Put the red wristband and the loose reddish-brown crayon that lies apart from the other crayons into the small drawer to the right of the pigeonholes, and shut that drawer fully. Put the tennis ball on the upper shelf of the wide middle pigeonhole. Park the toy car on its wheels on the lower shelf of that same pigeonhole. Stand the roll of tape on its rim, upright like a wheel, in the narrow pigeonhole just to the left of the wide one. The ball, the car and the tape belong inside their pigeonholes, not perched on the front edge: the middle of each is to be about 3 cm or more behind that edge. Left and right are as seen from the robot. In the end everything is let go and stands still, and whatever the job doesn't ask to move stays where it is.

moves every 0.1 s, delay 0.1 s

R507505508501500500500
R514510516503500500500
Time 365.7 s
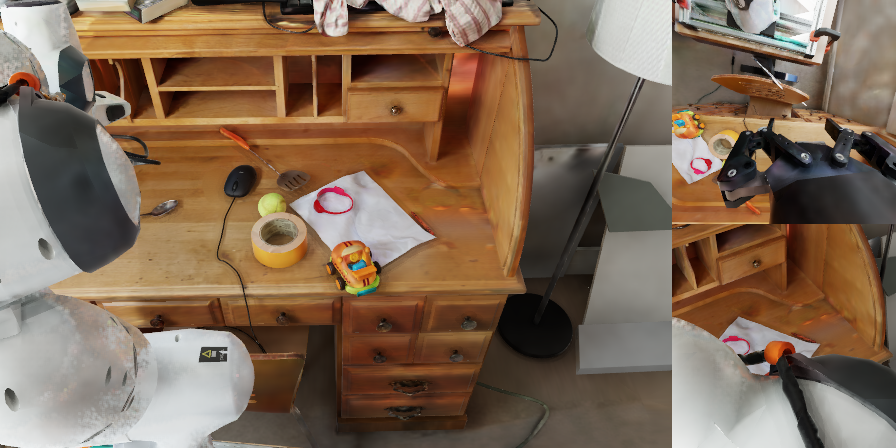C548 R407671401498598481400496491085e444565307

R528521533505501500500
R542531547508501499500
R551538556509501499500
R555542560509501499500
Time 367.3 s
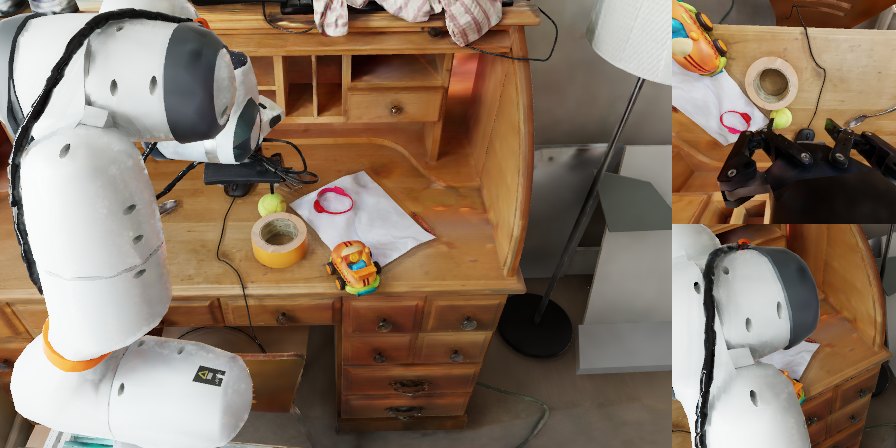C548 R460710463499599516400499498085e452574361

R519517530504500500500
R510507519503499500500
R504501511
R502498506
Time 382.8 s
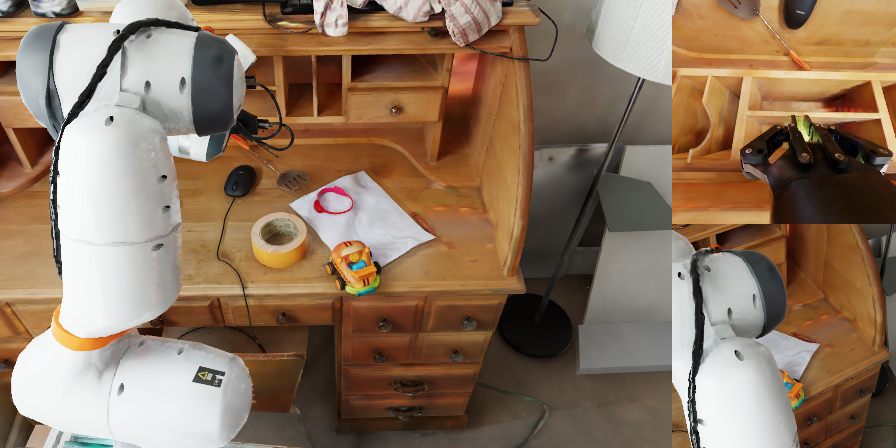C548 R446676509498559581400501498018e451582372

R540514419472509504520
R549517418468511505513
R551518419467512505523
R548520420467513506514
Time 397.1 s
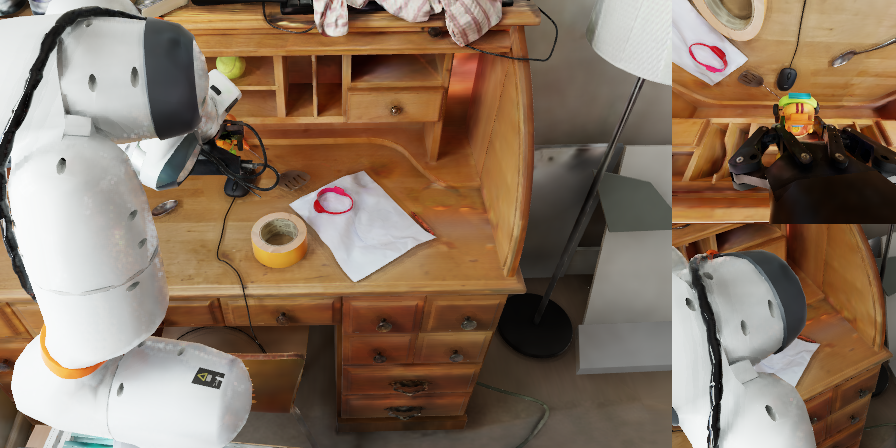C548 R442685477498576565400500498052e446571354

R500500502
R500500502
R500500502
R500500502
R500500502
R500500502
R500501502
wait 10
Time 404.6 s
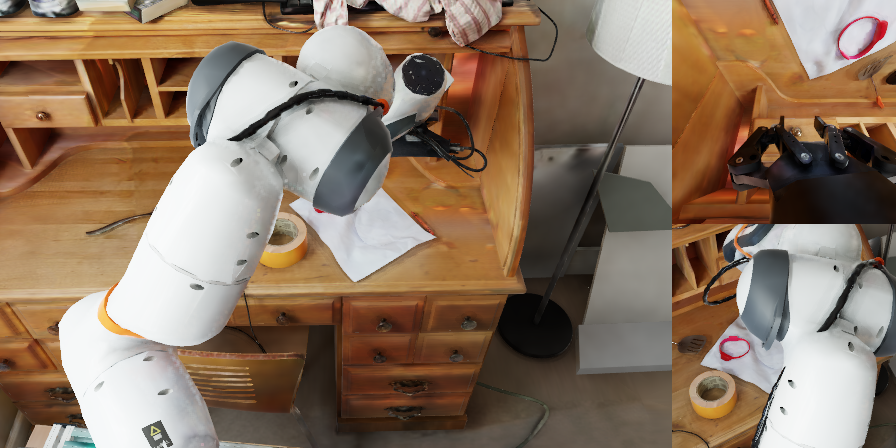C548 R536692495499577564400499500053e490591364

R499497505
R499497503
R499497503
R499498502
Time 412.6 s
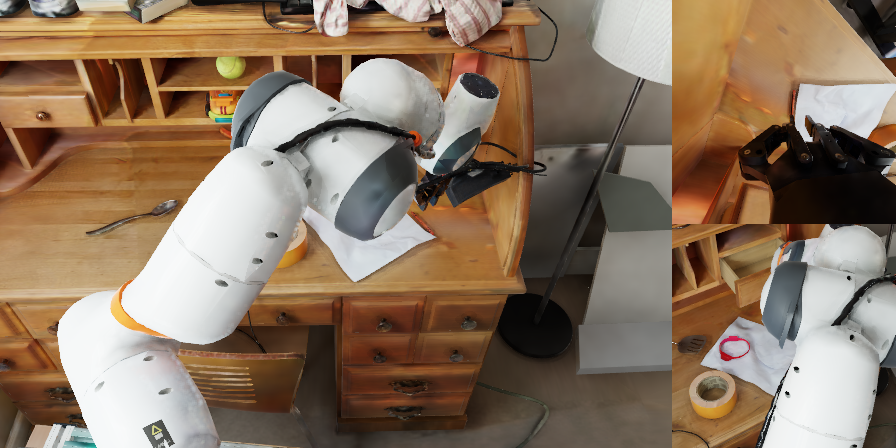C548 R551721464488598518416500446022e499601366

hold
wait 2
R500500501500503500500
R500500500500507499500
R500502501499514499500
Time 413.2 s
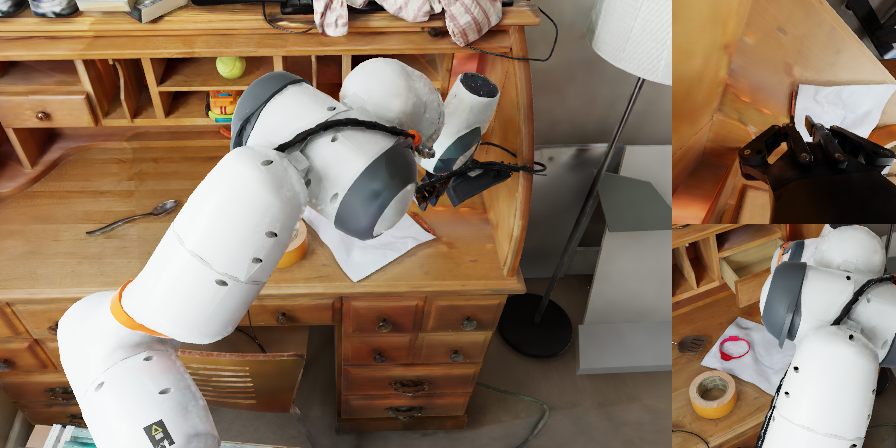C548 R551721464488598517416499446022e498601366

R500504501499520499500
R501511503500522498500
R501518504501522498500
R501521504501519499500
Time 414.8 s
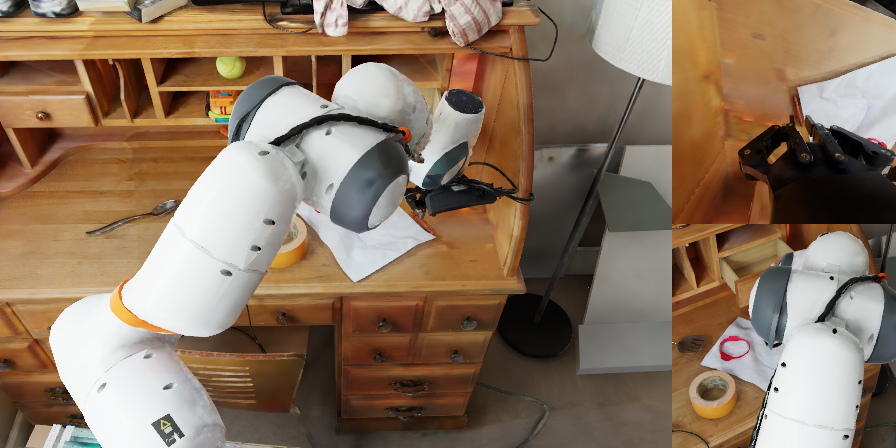C548 R552729466495598519403500476022e497605371

R499498498
R499497498
R499497498
R499498499
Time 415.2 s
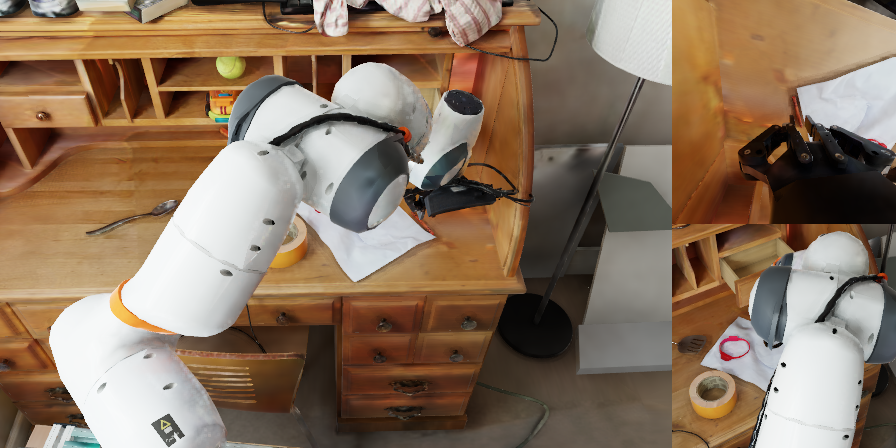C548 R552729466495598519403500476022e497605371

hold
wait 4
R500507500
R500514501
R500521502
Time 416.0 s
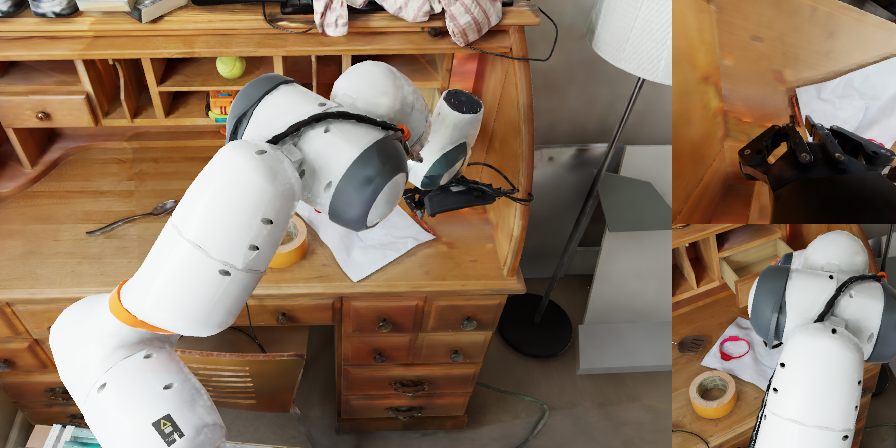C548 R551729465495598518403500476022e497604371

R501527504
R502528506
R503526507
R504519507
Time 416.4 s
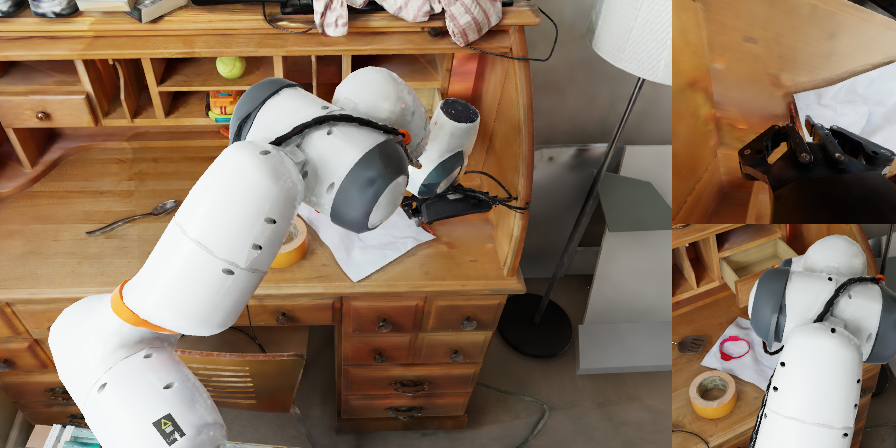C548 R550735464495598518403499476022e497606372

R505512508
R505509508
R505510508
R505510508
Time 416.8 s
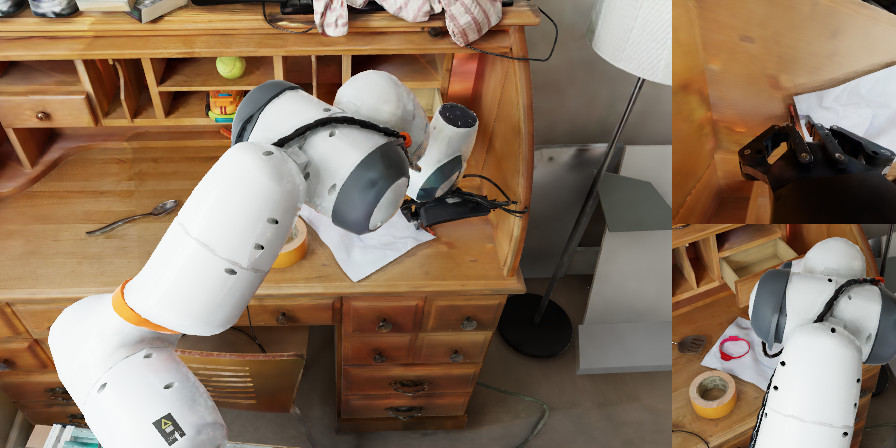C548 R550736464495598518403499476022e497607372

R504510507
R502509505
R501505503
R501503502
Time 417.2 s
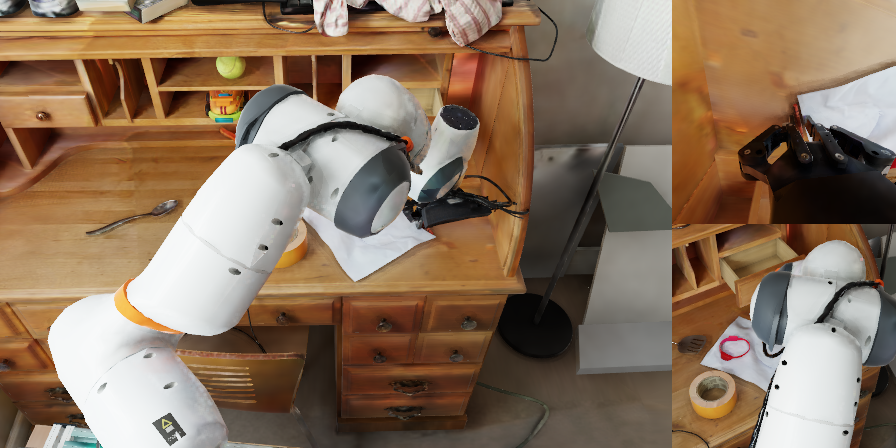C548 R551738466495598519403500476022e498609373

R500504500
R500504499
R499503499
R499503499
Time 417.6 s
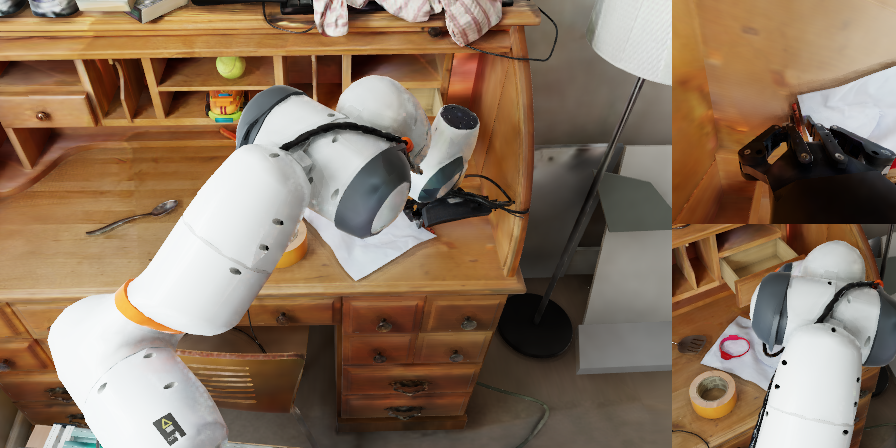C548 R552738466495598519403500476022e498610373

R499503499
R499503499499500500478
R499503499499499500478
R499503498499500500481
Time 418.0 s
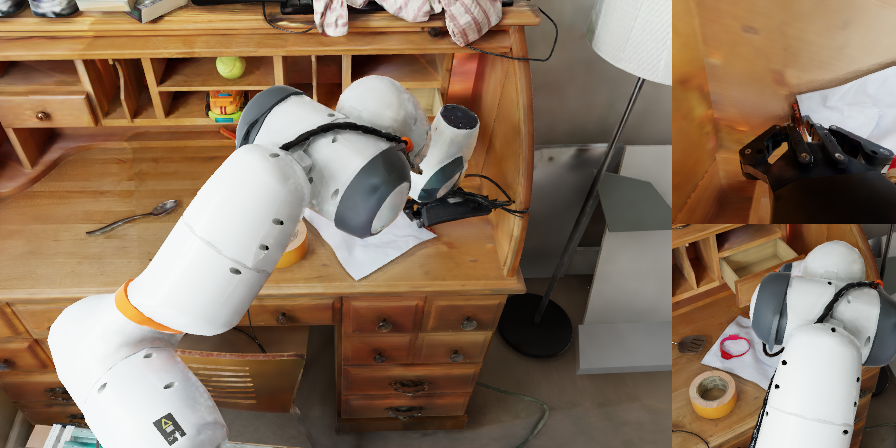C548 R552737467495598519403500476014e498610373

R501504497499500500490
R501503496499500500493
R501503496499500500493
R501503496499500500493
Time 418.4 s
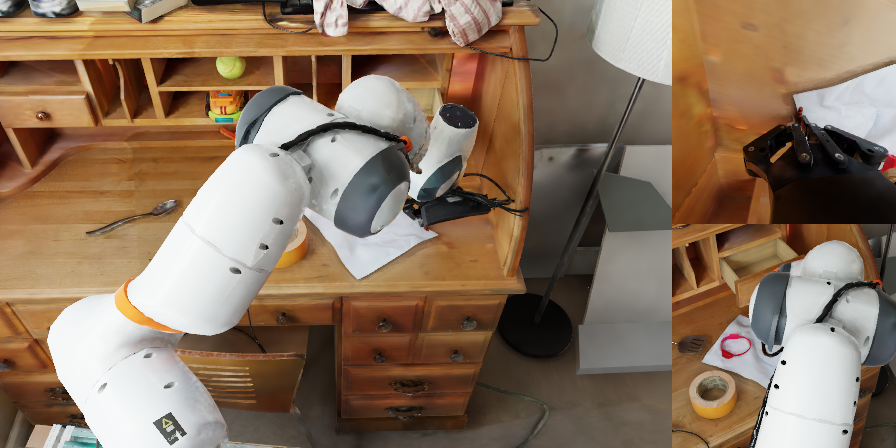C548 R551737467495598519403500476007e498610374

R501503496
R501503496
R501503496
R501503496
R501503496
R501503496
R501503496
R501493496
R501483496
R501473496
R500464496
R498467494
R496472492
R495480490
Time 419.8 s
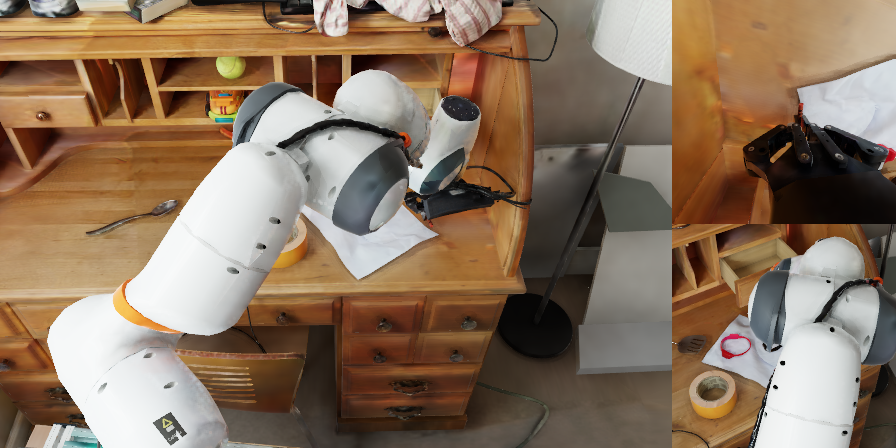C548 R553733468497598520403502476007e497608373

R494485489
R493487489
R494487489
R494487490
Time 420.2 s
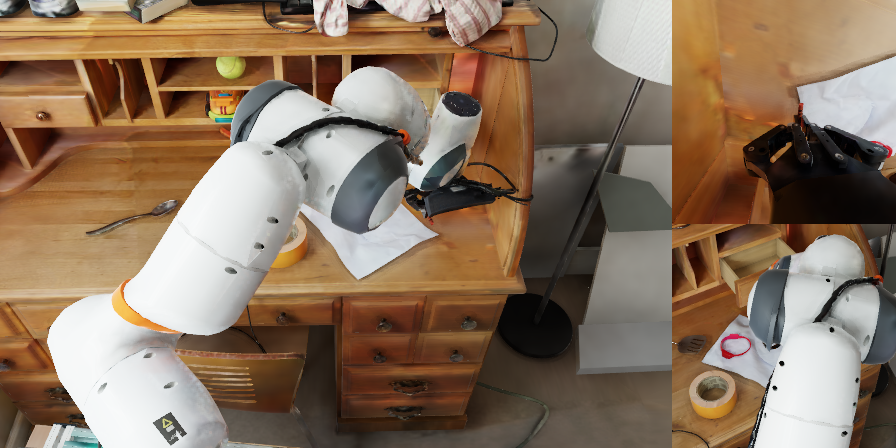C548 R553731468496598520403501475007e497607373

R496490492
R497494494
R498498496
R500501498
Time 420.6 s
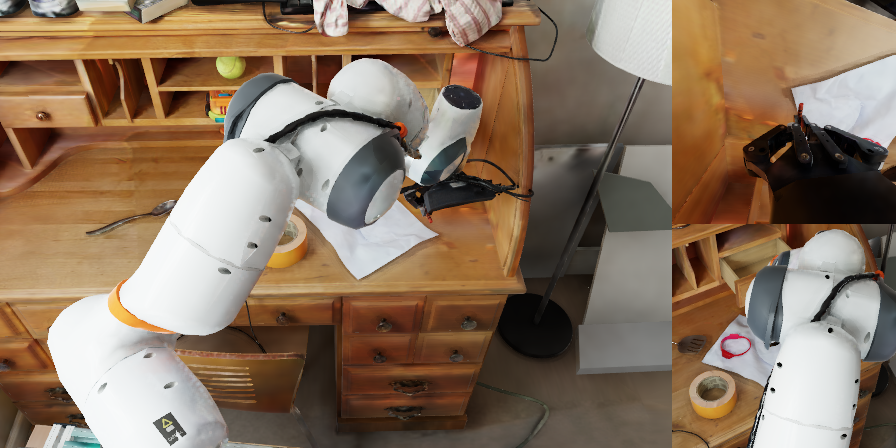C548 R552728466496598518403500476007e496604371

R501502500
R501502502
R501501503
R501501504
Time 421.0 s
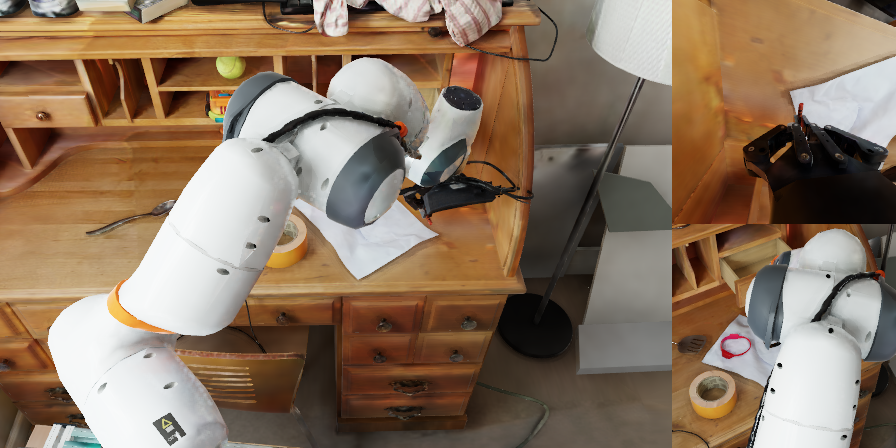C548 R551728465495598518403500476007e496603371

R501501504
R501501504
R501501504
R501501504
R501501504
R501501504
R501501503
R502502503
R502502502
R501502502
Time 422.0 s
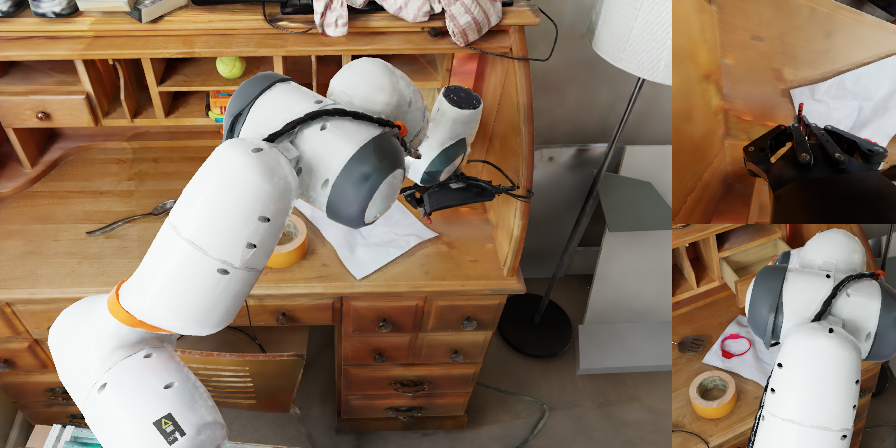C548 R551728466495598518403500476007e496603371

R501502501
hold
hold
hold
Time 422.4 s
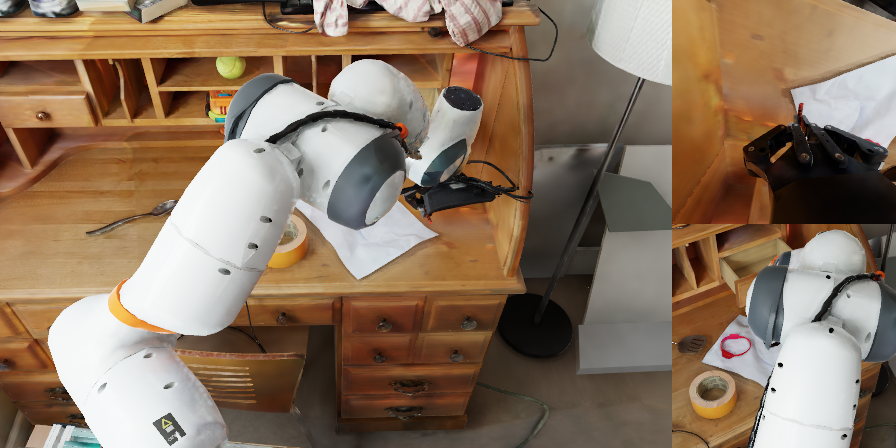C548 R552728466495598518403500476007e496604371

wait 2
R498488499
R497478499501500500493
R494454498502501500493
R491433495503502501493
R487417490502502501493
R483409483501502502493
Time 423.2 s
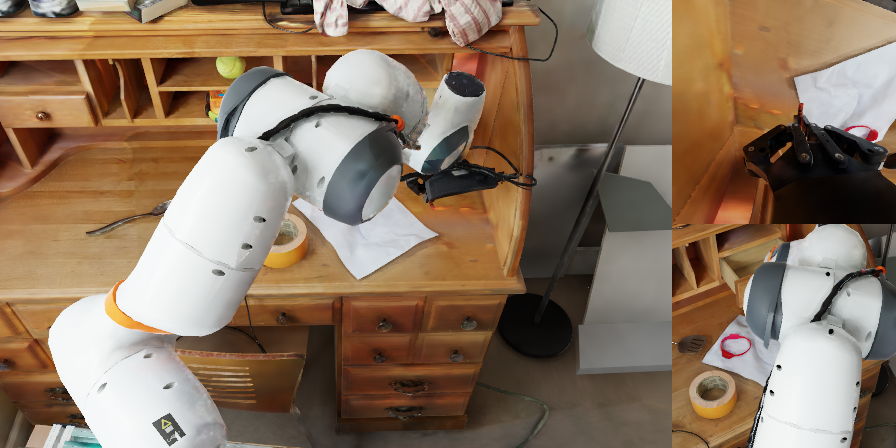C548 R552718470497597523403502477003e494599369

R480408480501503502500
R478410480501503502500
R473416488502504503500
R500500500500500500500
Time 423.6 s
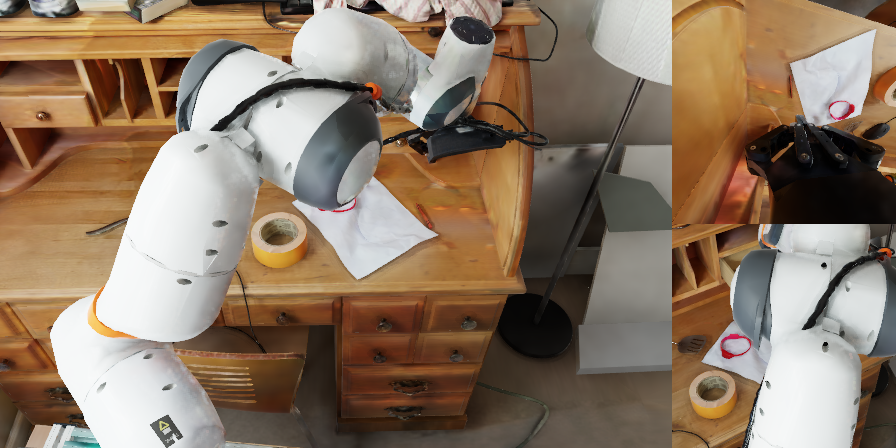C548 R550690471497596528402503480000e487588362

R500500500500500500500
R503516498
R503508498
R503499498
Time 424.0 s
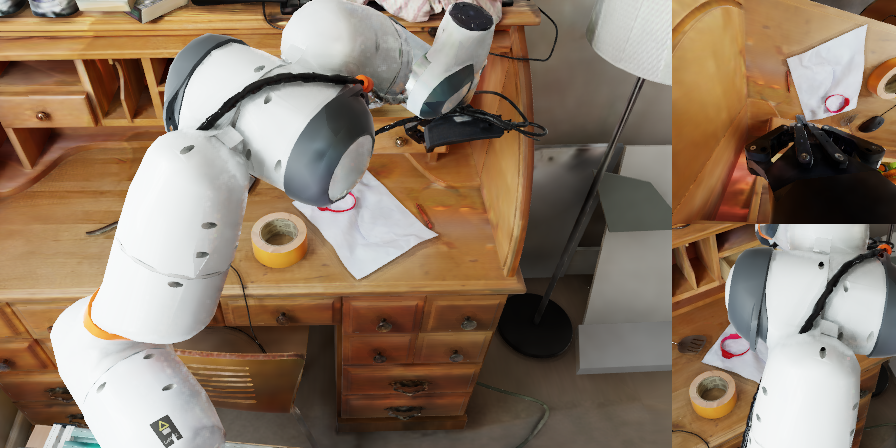C548 R549687471496596529402502481000e486585361

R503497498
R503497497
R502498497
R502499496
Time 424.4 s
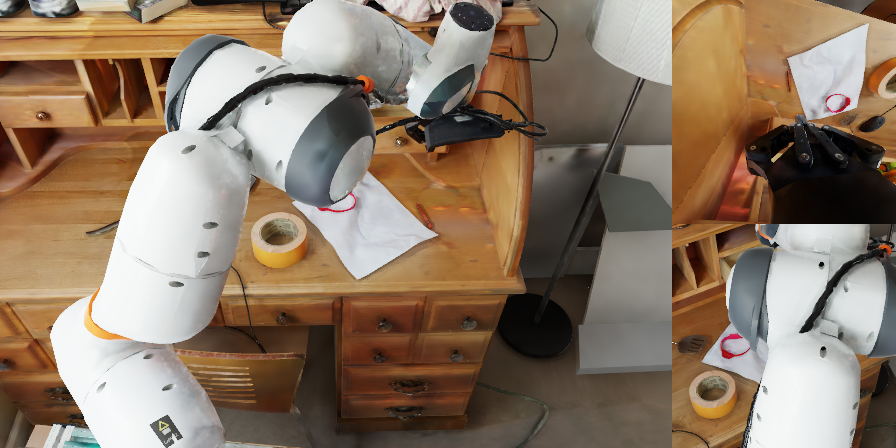C548 R549687472497595530402502481000e486586361

R501499496
R501499496
R500499497
R499499498
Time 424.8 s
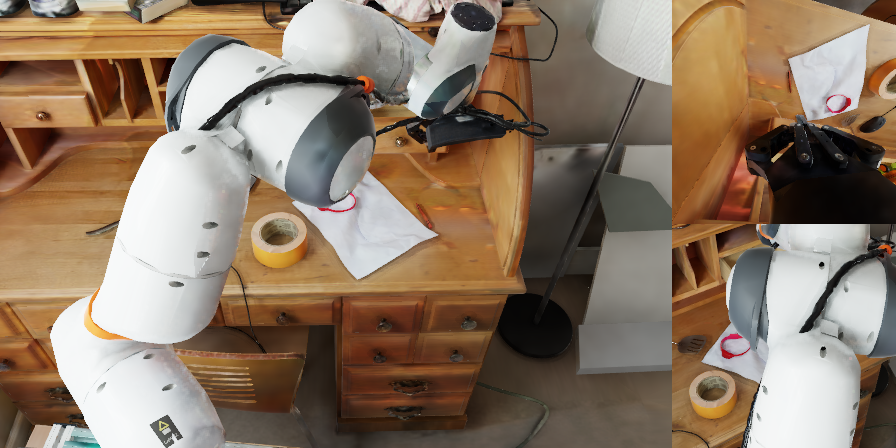C548 R550687471497595530402503481000e486586361

R499499498
R499499498
R499510499
R500522499500500501500
R501542501501501501514
R503560503502501501506
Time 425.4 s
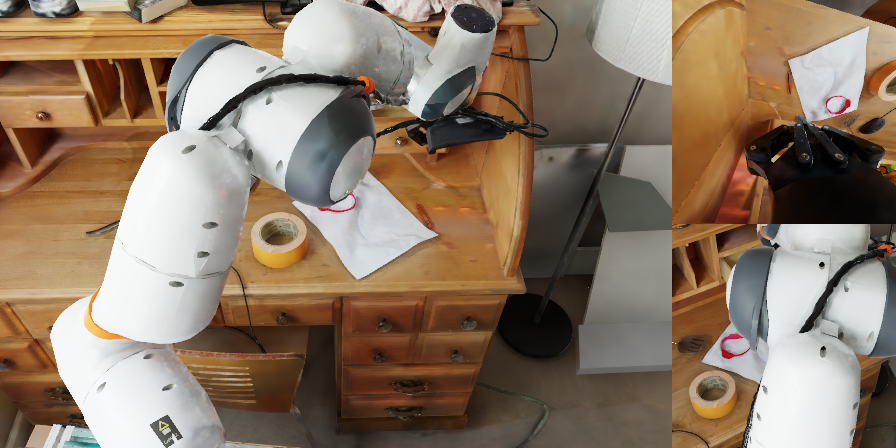C548 R550689471496596529402502480001e487587361

R505573506504502502509
R506578508505502502500
R506577510505502503508
R506574510505502503500
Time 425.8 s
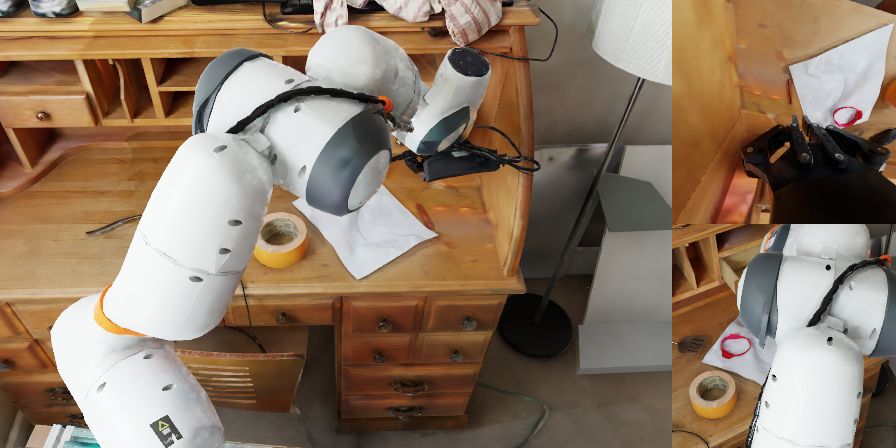C548 R551708470496595530402502481012e491593365

R506561511505502503506
R507549513506503502500
R506530513505502502500
R504515513505502502500
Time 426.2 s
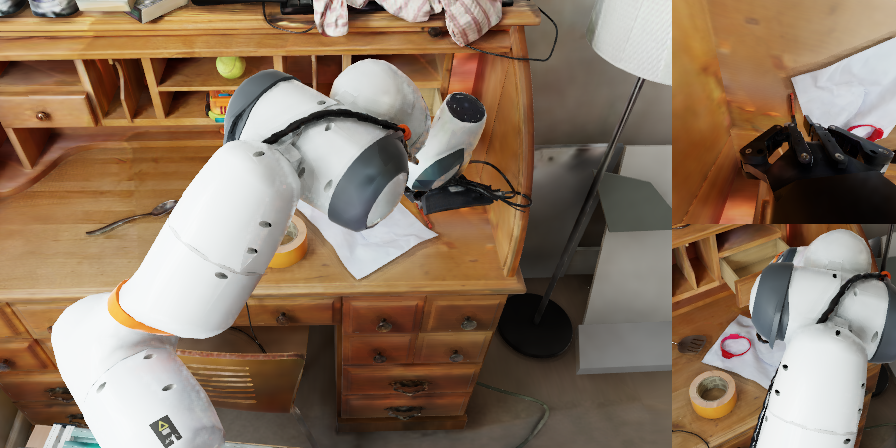C548 R551726470495595531402500481017e497602369

R503505512504502502500
R502501511504502501500
R501502510504502501500
R500503508504502502500
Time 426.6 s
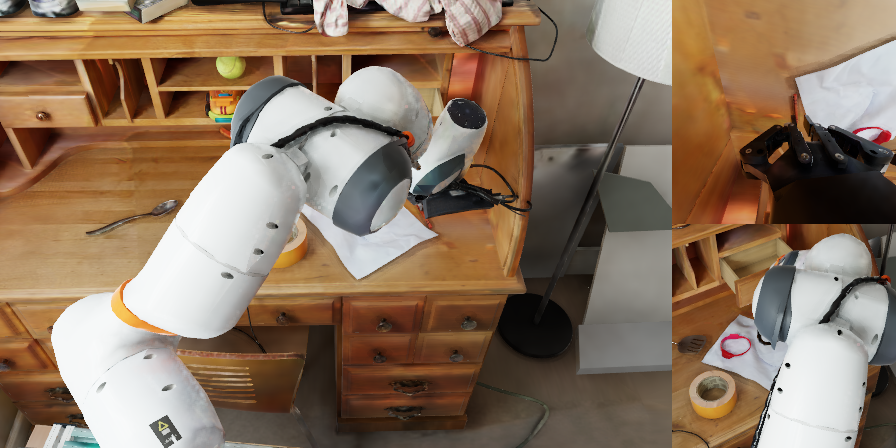C548 R552728471495595532402501482017e498605370

R500504506503501501500
R501504504
R501503502
R500501502
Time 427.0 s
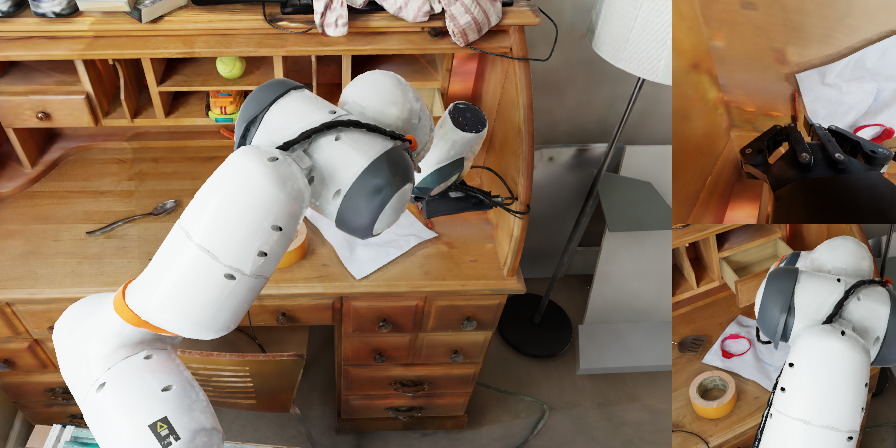C548 R552729473494594534401500483017e499606370

hold
hold
hold
hold
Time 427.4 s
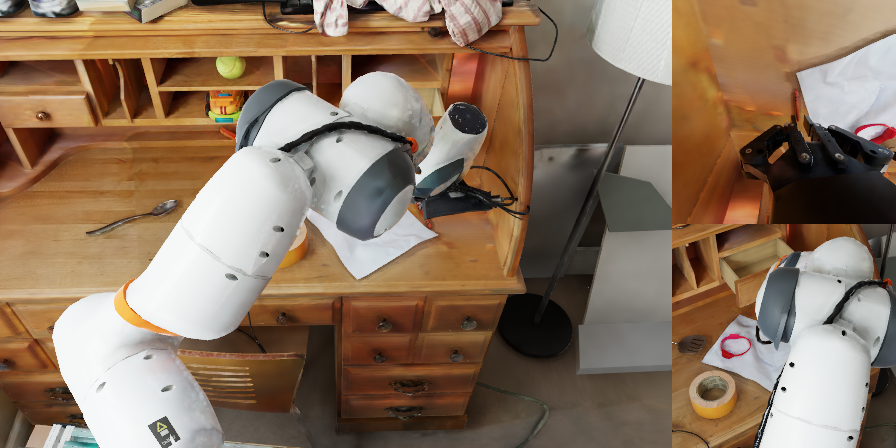C548 R552729473494594535401500483017e499607370

hold
R499507501
R499514504
R498521506
R498525509500501500500
R499524509
R500522509
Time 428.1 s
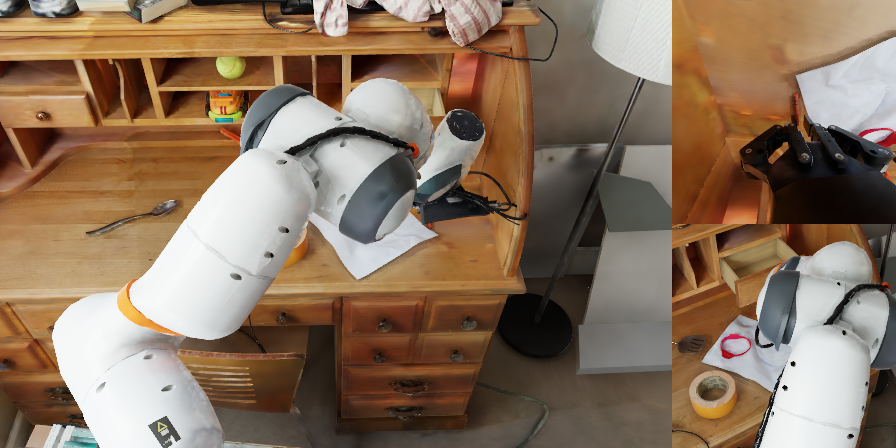C548 R552734474493593535401499483017e500609372

R501514507
R502508505
R502504503
R501504502
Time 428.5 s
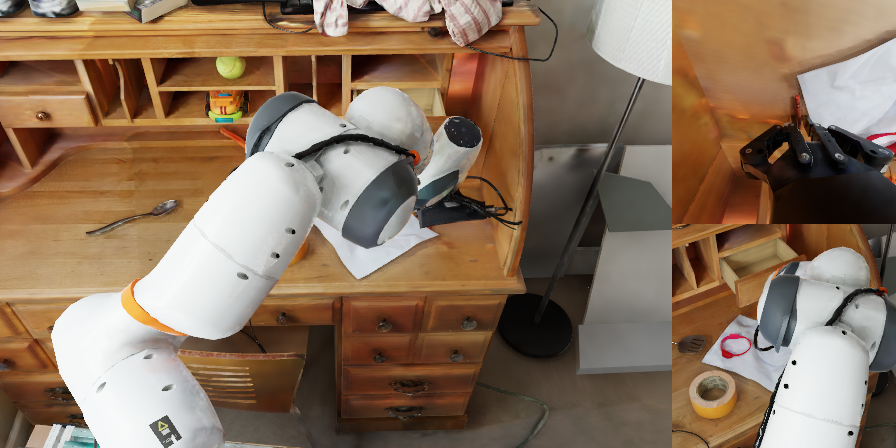C548 R551737475493593535401499483017e500613373

R501504501
R501503501
R501503500
R501503499
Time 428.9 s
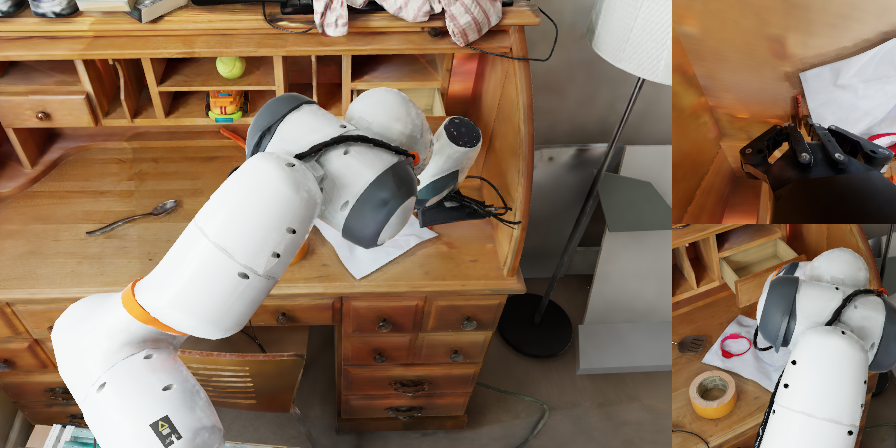C548 R552738476494593536401500483017e500613373

R500503499
R500503498
R500503498
R500503498
R500505498
R500506498
R500506498
R500506498
R500506498499500501482
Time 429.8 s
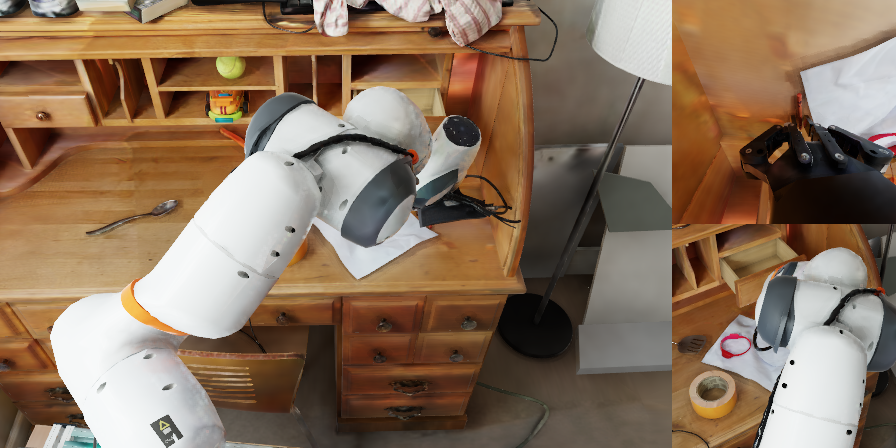C548 R552738476494593535401500483017e500613374

R500506498499500501482
R500506498499500501485
R499503496499500501494
R499503496499500501494
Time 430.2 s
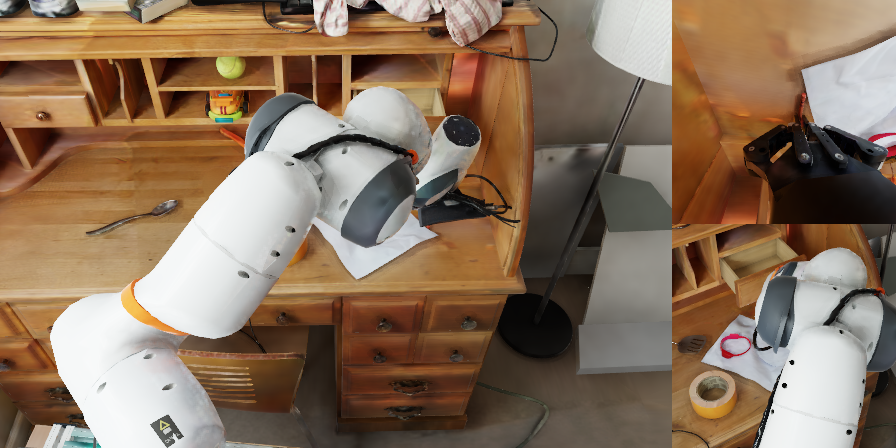C548 R552738477494593536401500483006e500613374

R499503496499500501494
R499503496
R499503496
R499503496
R499503496
R499503496
R499503496
R499503496
R499503496
R499492495
R499480495
R498464494
R497447492
R493426487500501501494
R488413480
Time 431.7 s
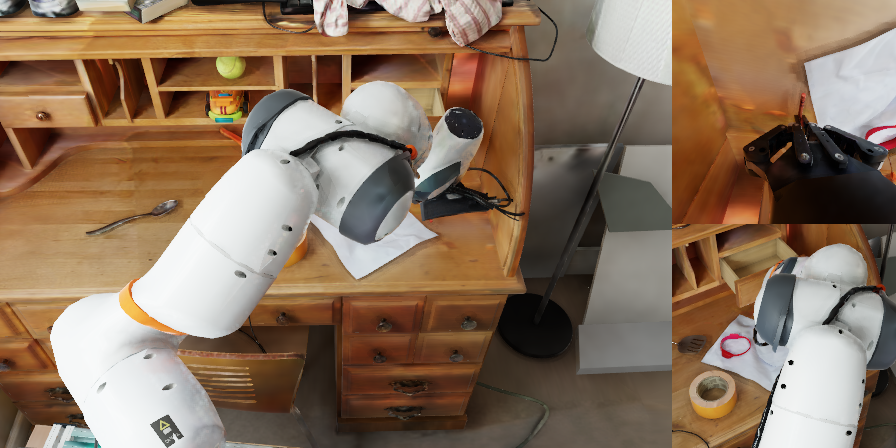C548 R553731478495593537401502483006e499610373

R483405473499502503494
R479401467499502503494
R476401466499502503494
R474403465499502503494
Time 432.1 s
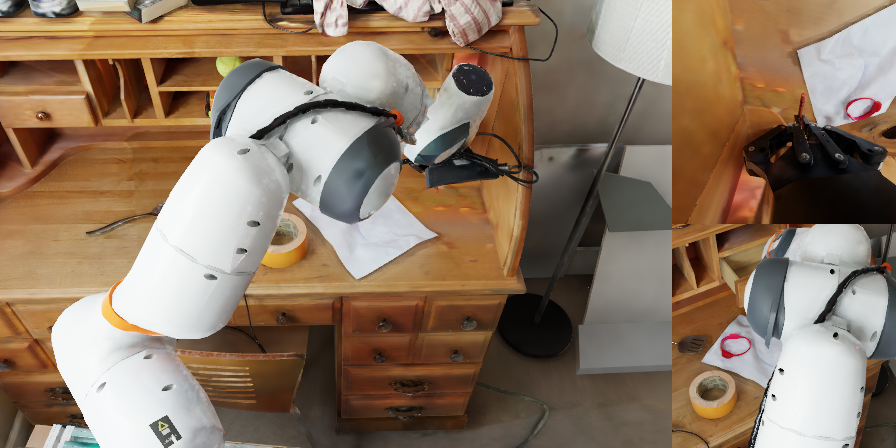C548 R553706476496592539401502486006e493596366

R469407475500502503494
R465411485501503503494
R457430510502504502494
R452448532503505502494
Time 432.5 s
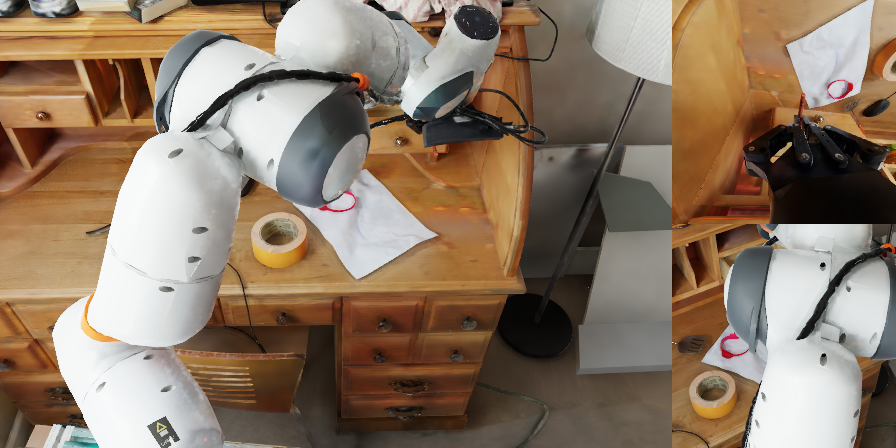C548 R548679474497591541401501489006e484583358

R450473551504506502494
R452490564504506502494
R464505564504506501494
R475517561504505500494
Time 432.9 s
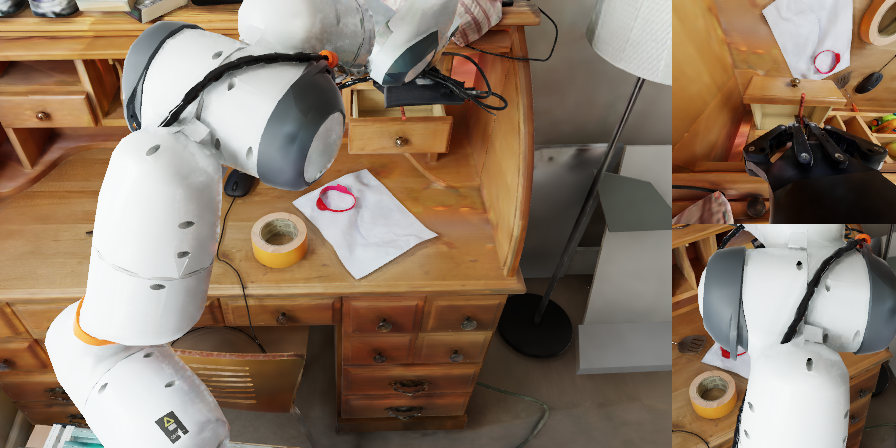C548 R533669489496589546400499494006e478581361

R491533543503504499494
R502543527501502499494
R508547515
R509545510
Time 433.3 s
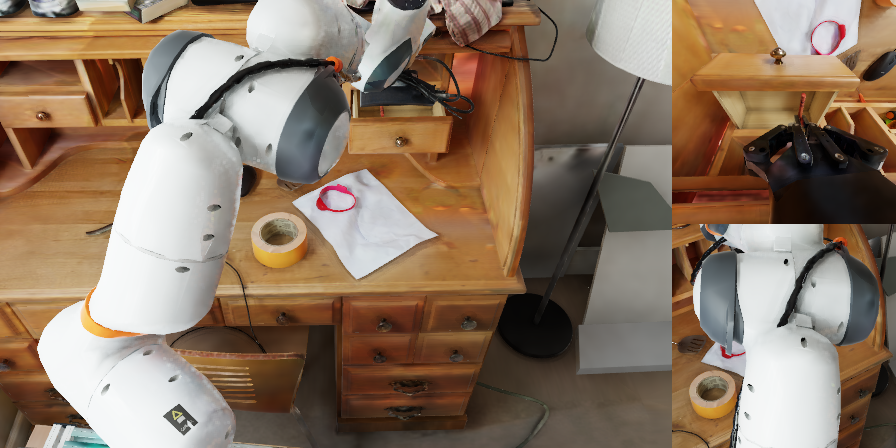C548 R526680502497588548400498497006e480589370

R507535508
R504526507
R503512506
R503501504501499497494
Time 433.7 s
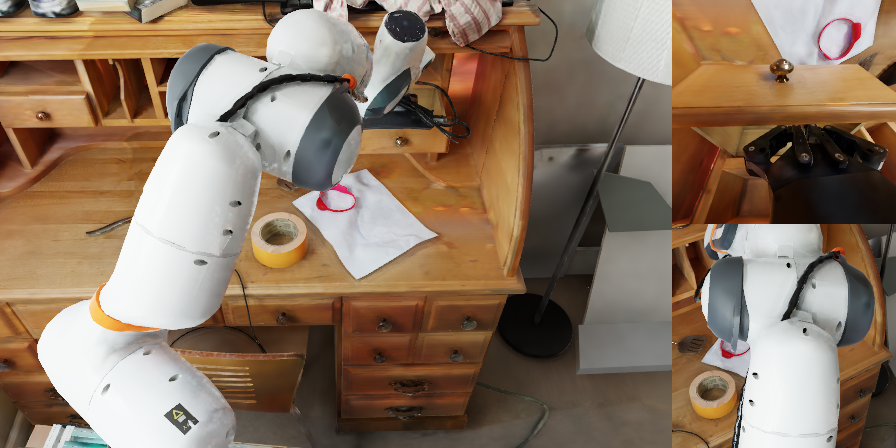C548 R528694504497588548400497499006e483595374

R503494502501499497494
R503492501501499497494
R502493500
R502493499
